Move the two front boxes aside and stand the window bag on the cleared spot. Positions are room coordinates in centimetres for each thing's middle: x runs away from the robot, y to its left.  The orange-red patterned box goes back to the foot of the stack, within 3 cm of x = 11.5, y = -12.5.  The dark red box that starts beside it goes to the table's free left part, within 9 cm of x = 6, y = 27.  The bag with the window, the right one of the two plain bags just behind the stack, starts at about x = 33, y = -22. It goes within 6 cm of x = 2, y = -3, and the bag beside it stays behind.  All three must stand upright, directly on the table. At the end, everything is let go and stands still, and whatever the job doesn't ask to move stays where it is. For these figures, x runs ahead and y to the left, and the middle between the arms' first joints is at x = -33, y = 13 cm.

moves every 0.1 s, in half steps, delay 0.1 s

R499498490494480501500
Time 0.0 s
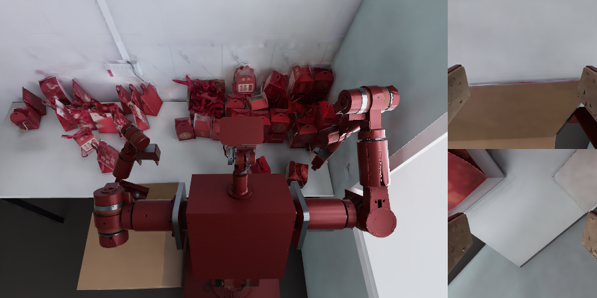C562 R614782383499600499573501569074e610640366 L410782385502600500600498497074e388763344

R495498472487460501500 L495502497
R493492457480434501500 L497502498
R493488445474412502500e517500497
R493488442472404503495e504502501 L497502498
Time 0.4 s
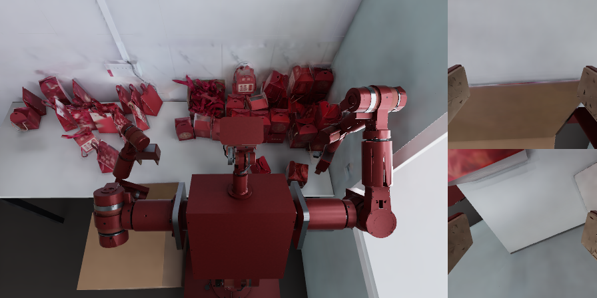C562 R614781376502599486531512594074e613640365 L411782386502600500600498497074e388763344

R492488440470400502495 L497502498
R495488443471402500500
R493488442471400500500
R491494448472398503495
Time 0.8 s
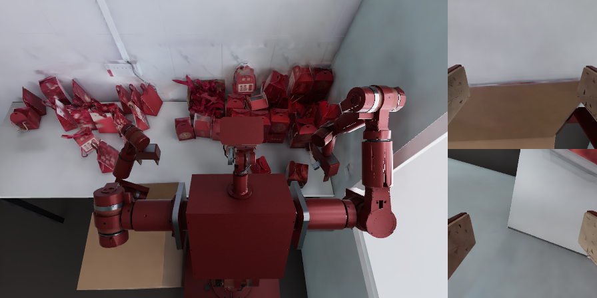C562 R613778365518595473458532585070e610641366 L410782385502600500600498497074e388763344

R491500456470398502495
R487512462473400504500
R483522464476398508500
R472544477481400514500
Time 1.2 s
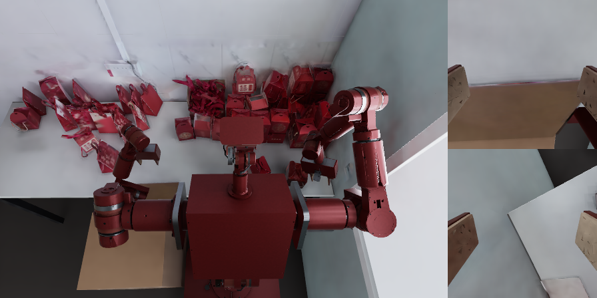C562 R610779358536590477412541524066e601645369 L410782385502600500600498497074e388763344

R463566487482400519500e461558534
R466566497485414519500e490566539
R468562500487430516500
R477544502491452511500
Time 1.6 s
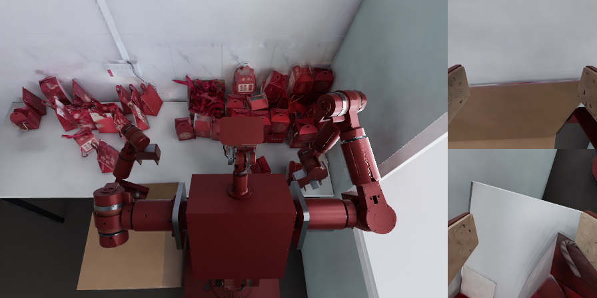C562 R603793358534594491413528460066e595655374 L410782385502600500600498497074e388763344

R485530497493468507500e527542525
R493516496496484502500e533530519
R497506493
R499500494
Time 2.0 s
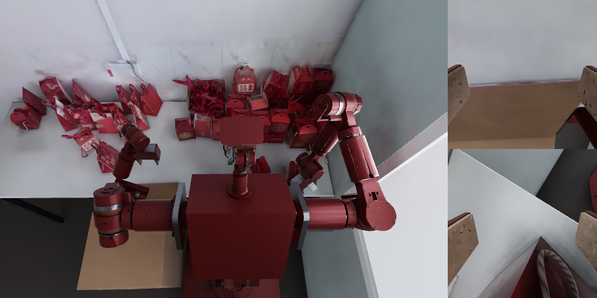C562 R601797358533594493419524447066e596661378 L410782385502600500600498497074e388763344

R499500494
R499502494
R499502494
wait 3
R489502517503498509500
R478504533507498519500
R472504546508498520500e561498502
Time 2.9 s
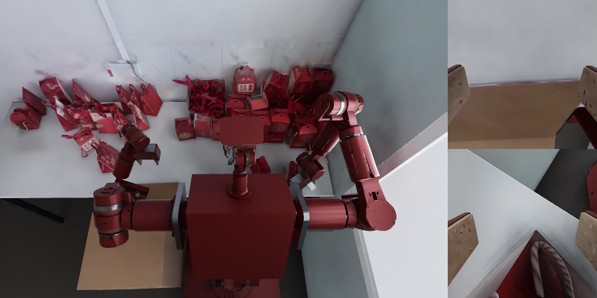C562 R598798361526596496418520447066e600661378 L410782385502600500600498497074e388763344

R466504554508496520500e558502503
R462502561512496515500
R458500566513496509500
R461500565513496506500
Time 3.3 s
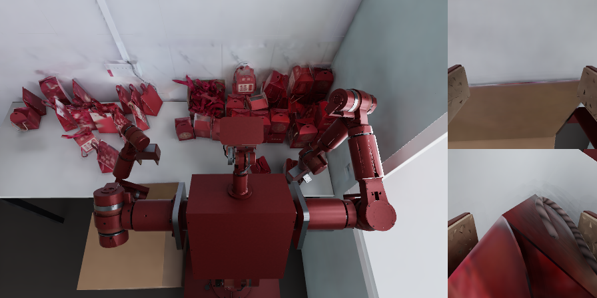C562 R591798374516599505417516446066e607660378 L410782385502600500600498497074e388763344

R463500566514496504500
R467500571516496506500
R471500572514496507500
R477500571513496506500
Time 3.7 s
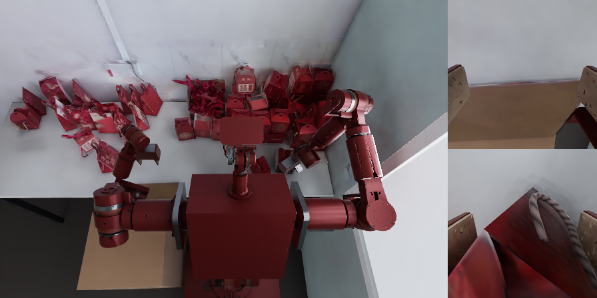C562 R583798390511598516418518445066e606661379 L410782385502600500600498497074e388763344

R480500569514498504500
R487500552511498505500e520516506
R492500533507498504500e523514506
R499502516
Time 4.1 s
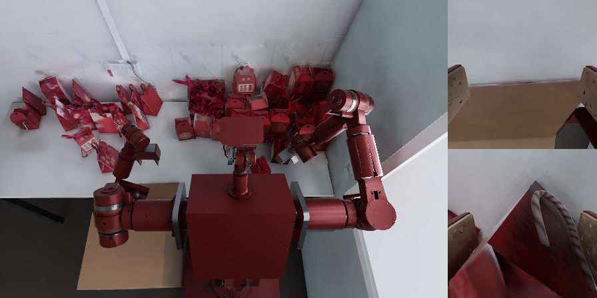C562 R581797401507597524418519445066e607663379 L410782385502600500600498497074e388763344

hold
hold
hold
R503500481497492498495
R507498461493484496495
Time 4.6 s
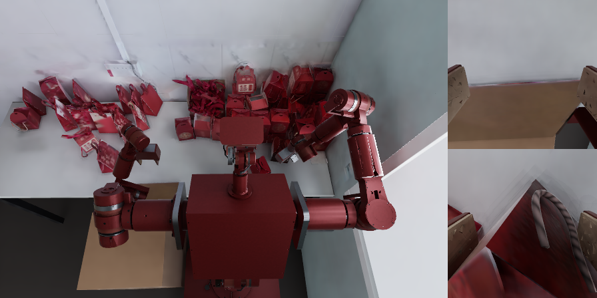C562 R580798400507597523420519443063e608663379 L410782385502600500600498497074e388763344

R513498430487472491500
R520498405482464488500
R482498411488454489500
R442500425494444494500
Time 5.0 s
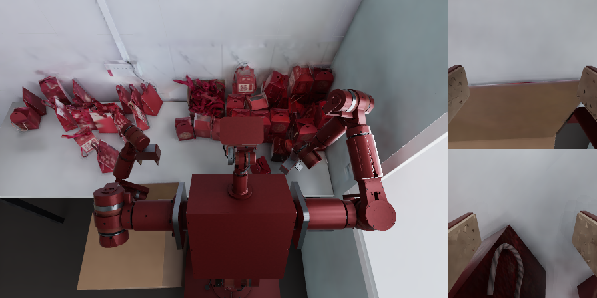C562 R581798383509598516439518423061e603662378 L410782385502600500600498497074e388763344

R429502448498452496500
R434502470502464497500e462524503
R451502484504474498500e489528509
R469502489500486500500
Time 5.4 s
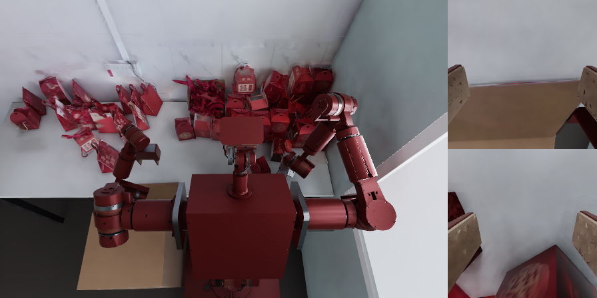C562 R567798375506598519465520408061e594663378 L410782385502600500600498497074e388763344

R484500494500494500500
R496500499e505506503
Re509506504
hold
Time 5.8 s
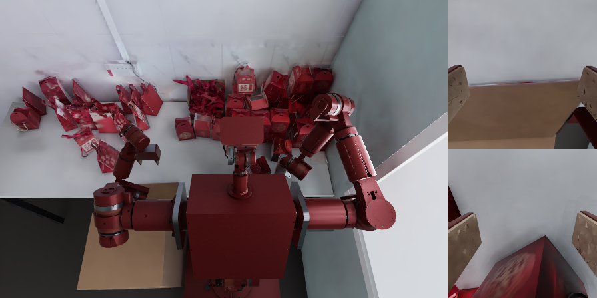C562 R566798375506598519468520408061e593665379 L410782385502600500600498497074e388763344

hold
hold
R479500505501498503500
R459498511503496507500
R446498517503496509500e509522508
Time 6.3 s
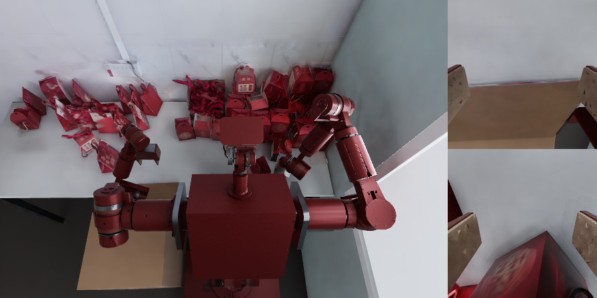C562 R562798376504598520469520407061e593667379 L410782385502600500600498497074e388763344

R441500520503496509500e514530512
R424500516502492516500
R410500512499488523500
R402500514499486526500e518540512
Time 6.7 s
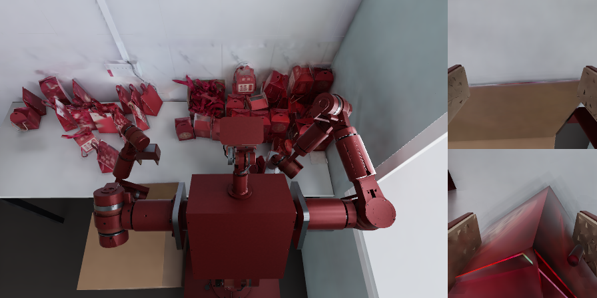C562 R545798380491597521472518406061e595672381 L410782385502600500600498497074e388763344

R395500514500484529500e519550515
R395500514500486529500
R396500515500486529500
R397500520500488529500
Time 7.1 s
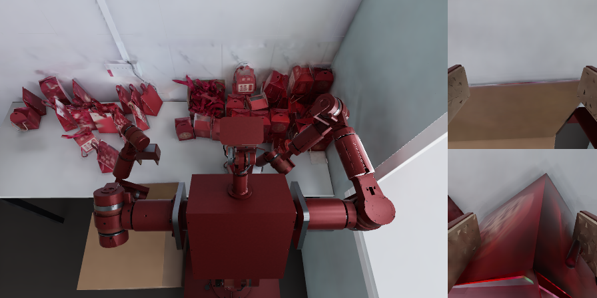C562 R522797383468593519480513403061e597682383 L410782385502600500600498497074e388763344

R399500529502492530500
R410500531501494527500e508570506
R418500532502496526500
R443500524502500518500
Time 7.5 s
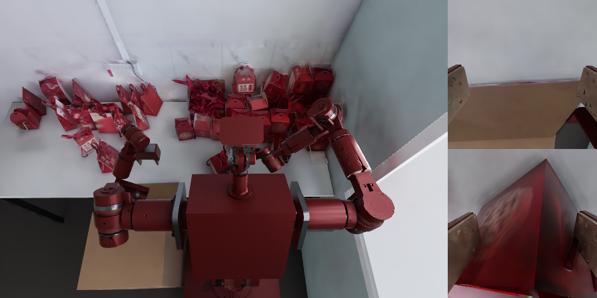C562 R504797389450585518483511402061e597693384 L410782385502600500600498497074e388763344

R463500516499500512500
R482502505
R494502501
R500500500
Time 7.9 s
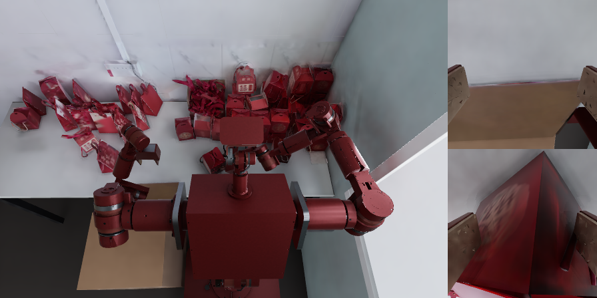C562 R497797392444581518483509402061e598698384 L410782385502600500600498497074e388763344

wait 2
R514482497
R526464493
R551438503503500495500
R572418512505500489500
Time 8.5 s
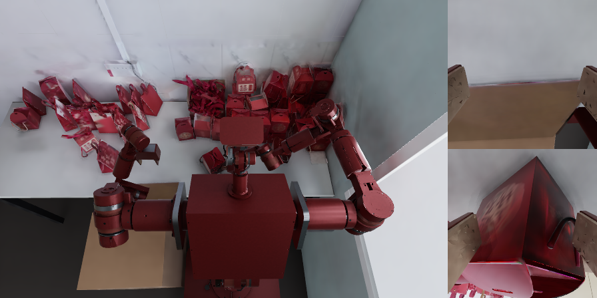C562 R501792391444581517483509402061e600692384 L410782385502600500600498497074e388763344

R585414535509502479500
R591420554512502472500
R590422560513500470494
R590422560512500472494
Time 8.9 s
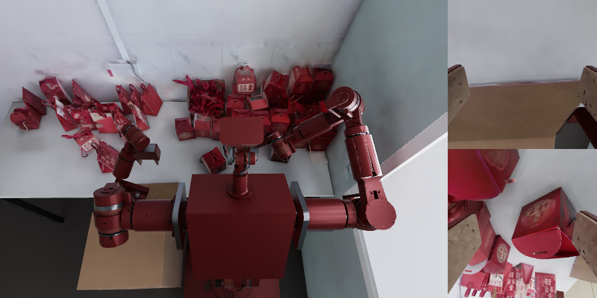C562 R521772400460589524486520403058e602661377 L410782385502600500600498497074e388763344

R590426563510502471495
R592430567511504469500
R591442568504522479500e538472482
R591452573499540490500e545490494
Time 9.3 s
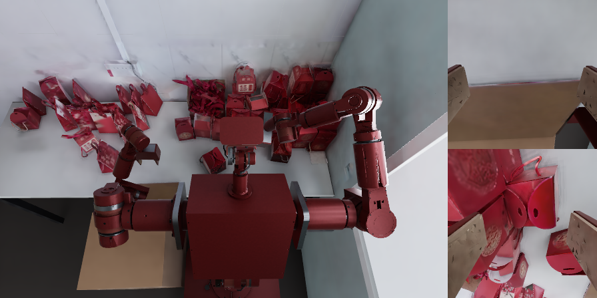C562 R541758414481593531485529405053e603644368 L410782385502600500600498497074e388763344

R592466578490564501500
R593474584486584510500
R593484584484588513494
R592488586484588513494
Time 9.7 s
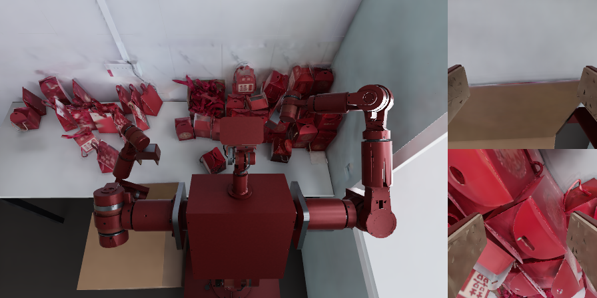C562 R561752432494595530435519426050e610646369 L410782385502600500600498497074e388763344

R591492587484588513500
R589492586485586512500
R580508578485582512500
R574524566485574512500
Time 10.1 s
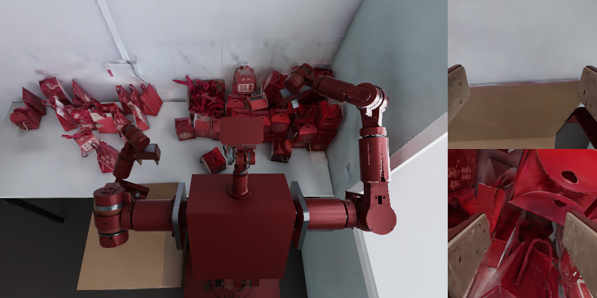C562 R581750451501598521402505481048e611658376 L410782385502600500600498497074e388763344

R550558543487546508500
R532586524491524503500
R521570509494510501500
R516546501
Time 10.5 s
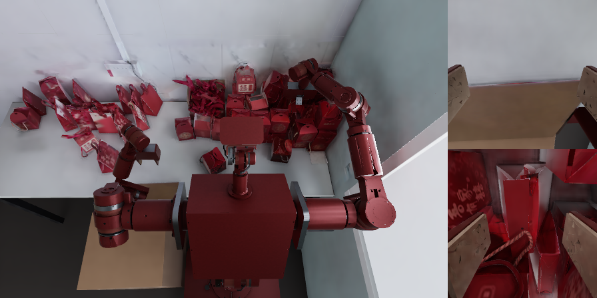C562 R589764457502599513400501505048e609672382 L410782385502600500600498497074e388763344

R513528499
R510518499
R507510500
R503508499
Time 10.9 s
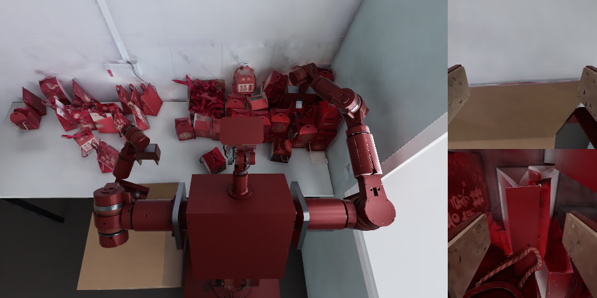C562 R591768458501599513400500505048e610675383 L410782385502600500600498497074e388763344

R503504499
R503502499
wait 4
R504510501
R507518500
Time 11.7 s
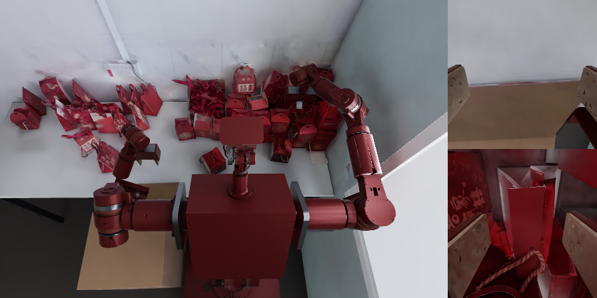C562 R591769458501599513400500505048e610676383 L410782385502600500600498497074e388763344

R508516498
R507510500
R504506501
R503504499
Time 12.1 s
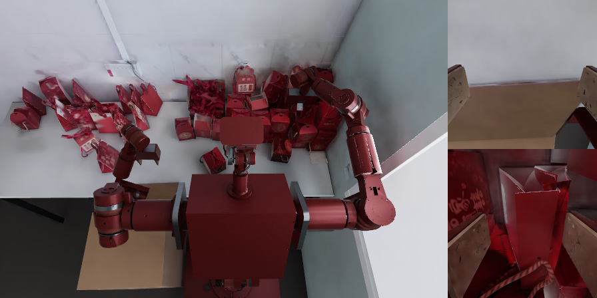C562 R593772457501599513400500505048e611677383 L410782385502600500600498497074e388763344

R506502499
R509502501
R515500503
R519500501
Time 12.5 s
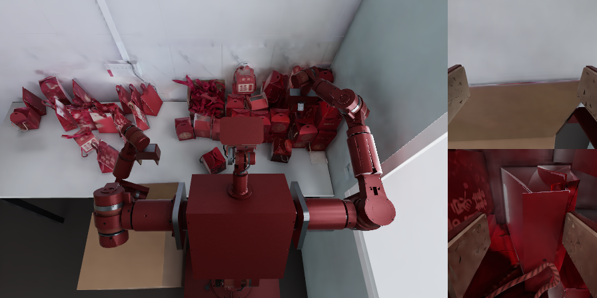C562 R595772458501599513400500504048e612677383 L410782385502600500600498497074e388763344

R519500501
R516500501
R511500502
R508500503
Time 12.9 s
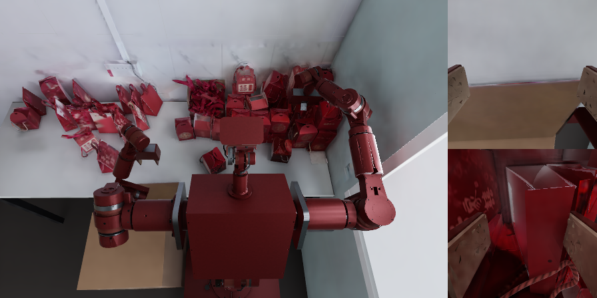C562 R598772458501599513400500505048e614677383 L410782385502600500600498497074e388763344

hold
hold
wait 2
R498508499500502500495
R496516499500502500495
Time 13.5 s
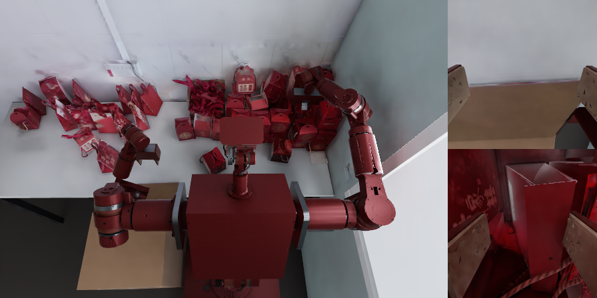C562 R598773458501599513400500505045e614678383 L410782385502600500600498497074e388763344

R491520499500500500490
R488522499500500500491
R487516501500500500488
R487510501500500500490
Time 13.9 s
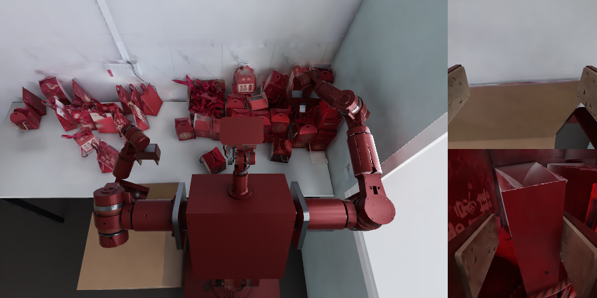C562 R597777458501599513400500505030e613680383 L410782385502600500600498497074e388763344

R488506499500500500470
R491502499500500500472
R494498501500500500482
R497498501500500500483
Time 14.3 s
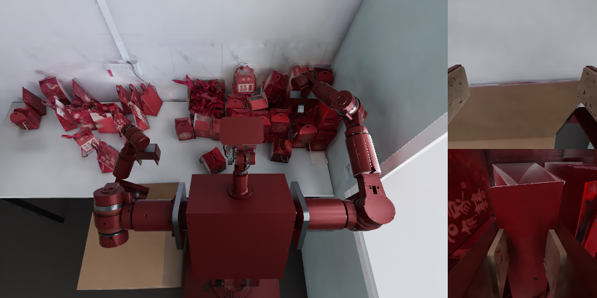C562 R596777459502599513400501505017e612681384 L410782385502600500600498497074e388763344

R500494500500500500483
R501488498
R499476494
R501462496
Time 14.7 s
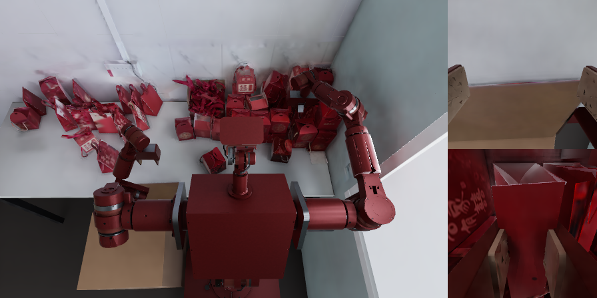C562 R595775458502599513400501505016e612679383 L410782385502600500600498497074e388763344

R501474498
R500492500
hold
hold
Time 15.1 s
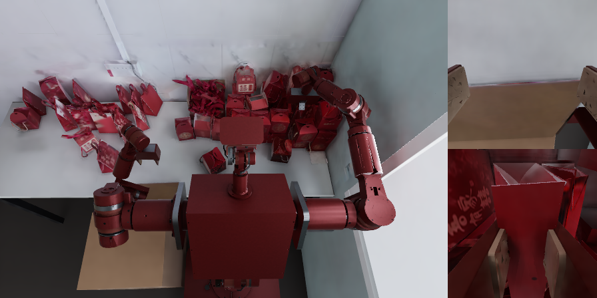C562 R595771458502599514400501505016e612676383 L410782385502600500600498497074e388763344

hold
R500476500
R498450499
R499412497
R501380498
R498366499
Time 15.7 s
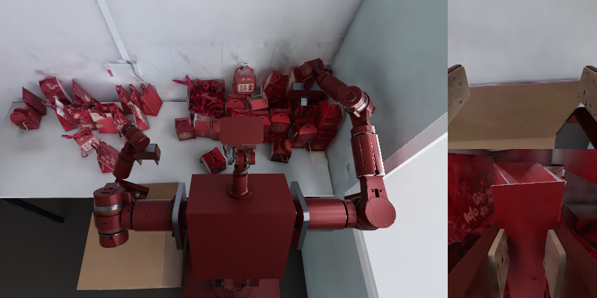C562 R595754457501599513400501505016e612667380 L410782385502600500600498497074e388763344

R493368496
R478372490509500501490
R463374487517500499490
R444406455518498495490
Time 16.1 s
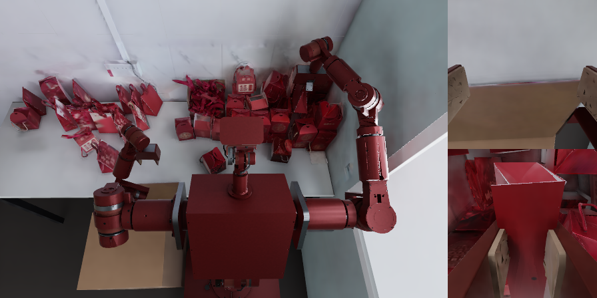C562 R591726455501598519400500505016e611652372 L410782385502600500600498497074e388763344

R426440419516498491490
R424466401511498491490
R425480399509498489490e455420424
R425490392506496487490e442432425
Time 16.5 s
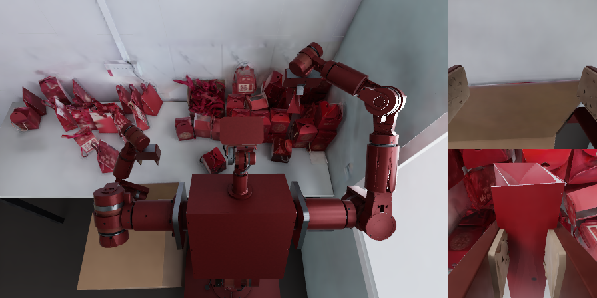C562 R574718435507596527400506505016e607634357 L410782385502600500600498497074e388763344

R424490394506496487490
R425496392509496487490
R425500389509498487490
R432516389501494496490
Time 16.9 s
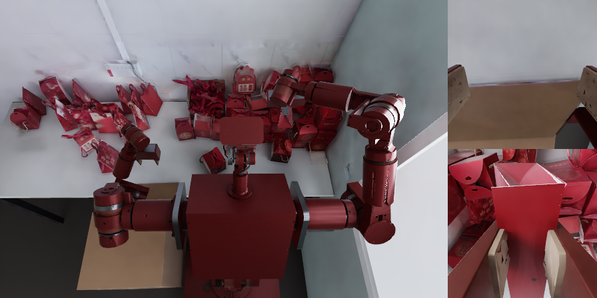C562 R558718411516593532401516505016e597623344 L410782385502600500600498497074e388763344

R438530388492490504490e497490476
R452558396484490516490e533502512
R463582405476488525490
R477598427481490518490
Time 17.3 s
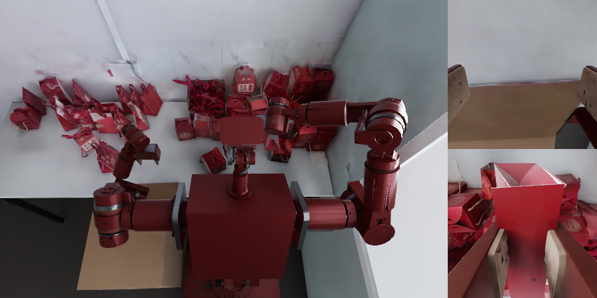C562 R547730389504597522400505496016e594622341 L410782385502600500600498497074e388763344

R487604451488496511490
R493612467492498504490
R498614482496498499490e454544551
R498614484496498499490e454556558
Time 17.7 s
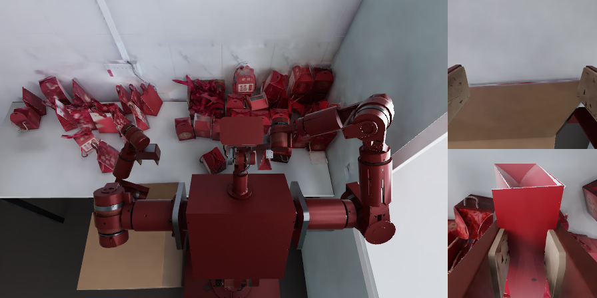C562 R544754381499599516400500494016e589629348 L410782385502600500600498497074e388763344

R500614486494498498490
R502592487
R499570490
R501542496e502536537
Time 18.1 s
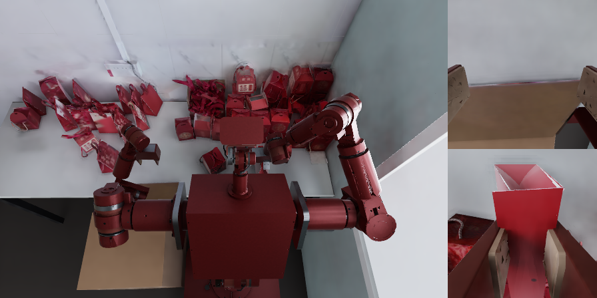C562 R544774379499599514400500493016e580638357 L410782385502600500600498497074e388763344

R501522498e527530539
R500512500
R499508497
R500504500e518512517
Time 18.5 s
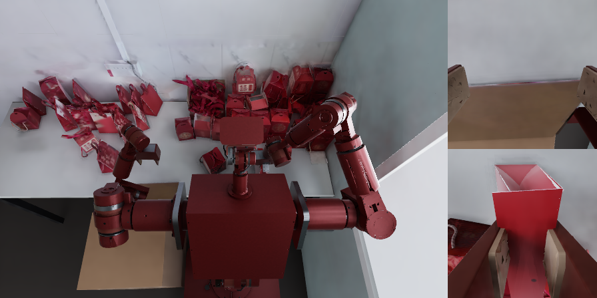C562 R544777379499599514400500493016e581643362 L410782385502600500600498497074e388763344

Re520510516
hold
hold
hold
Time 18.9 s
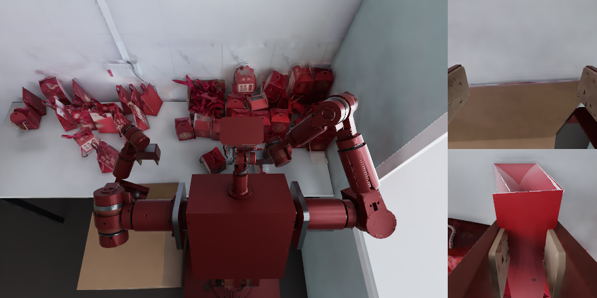C562 R544777379499599514400500493016e583644364 L410782385502600500600498497074e388763344

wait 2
R500500500499500502516
R501500498499500502516
R501494498500500500518e533516522
R500490500500500500511e544520527
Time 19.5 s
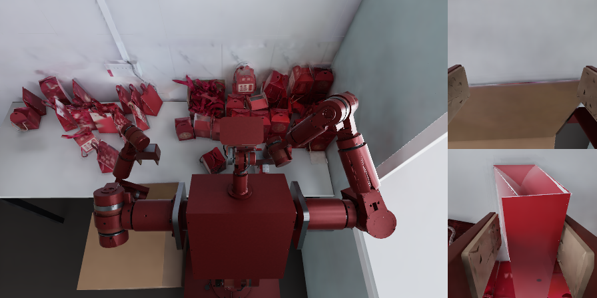C562 R545777379499599514400500493040e585644364 L410782385502600500600498497074e388763344

R498472499
R498454499
R499444497
R501442496e543482493
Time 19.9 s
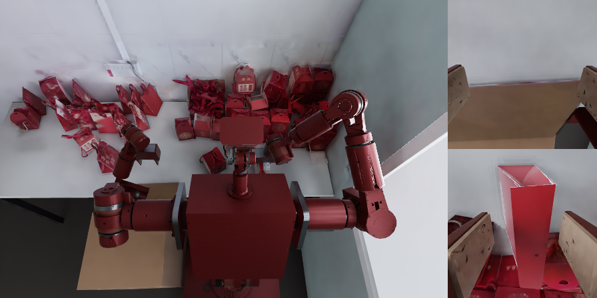C562 R545768378499599513400500493043e592643365 L410782385502600500600498497074e388763344

R499456497e539494500
R499472497
R501488498
hold
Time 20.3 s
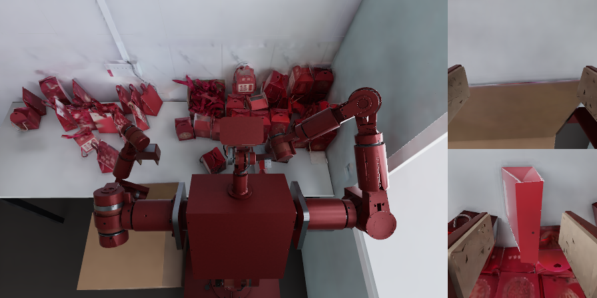C562 R545762377499599513400500493043e597641364 L410782385502600500600498497074e388763344

hold
hold
hold
hold
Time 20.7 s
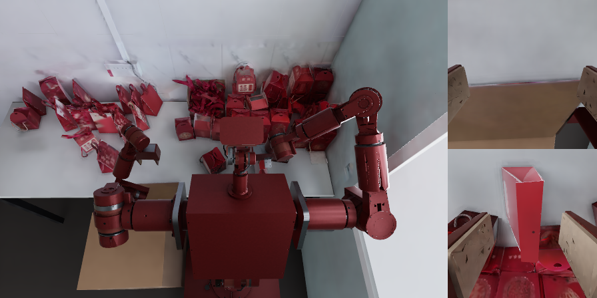C562 R545762377499599513400500493043e598641364 L410782385502600500600498497074e388763344

hold
hold
hold
hold
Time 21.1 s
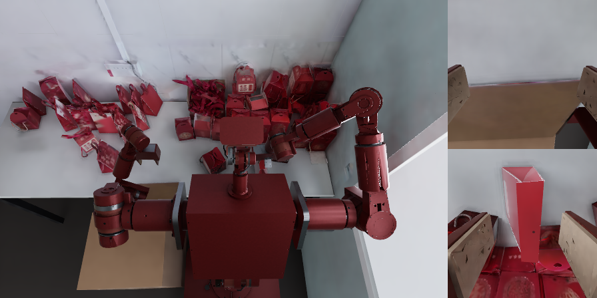C562 R545762377499599513400500493043e598641364 L410782385502600500600498497074e388763344

hold
hold
hold
hold
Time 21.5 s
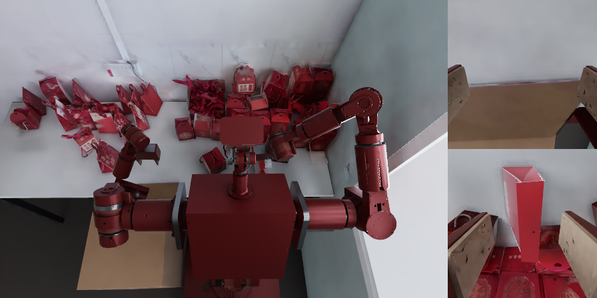C562 R545762377499599513400500493043e598641364 L410782385502600500600498497074e388763344

done
